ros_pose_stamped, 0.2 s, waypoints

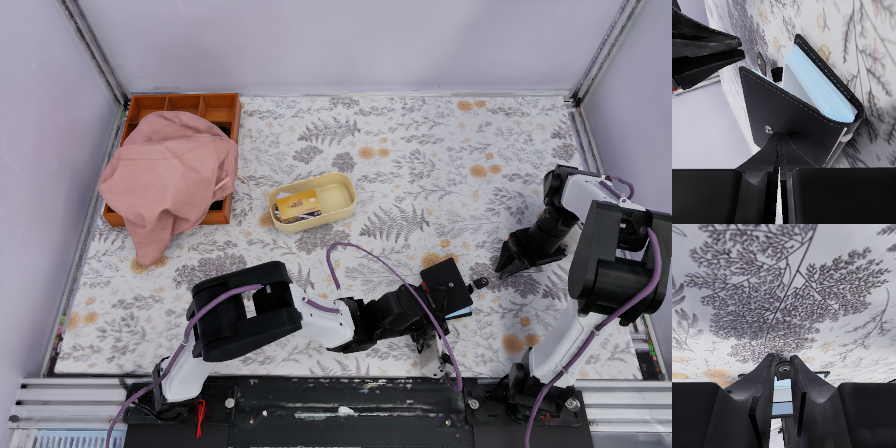R 255 -315 27, -13 15 -98, -94 -33 7, 13. L 196 -183 42, 29 -83 -48, -17 45 -87, 0. Camera -173 8 964, 50 2 -87, 1 -100 -2
right_pose: {position: {x: 0.2552, y: -0.3150, z: 0.0275}, orientation: {x: -0.808, y: 0.580, z: 0.096, w: 0.024}}
right_gripper: {position: 0.0126}
left_pose: {position: {x: 0.1964, y: -0.1833, z: 0.0422}, orientation: {x: -0.149, y: 0.849, z: -0.501, w: 0.083}}
left_gripper: {position: 0.0000}

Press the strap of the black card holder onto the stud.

right_pose: {position: {x: 0.2610, y: -0.3116, z: 0.0332}, orientation: {x: -0.818, y: 0.562, z: 0.109, w: 0.062}}
right_gripper: {position: 0.0135}
left_pose: {position: {x: 0.1974, y: -0.1793, z: 0.0372}, orientation: {x: -0.146, y: 0.840, z: -0.514, w: 0.091}}
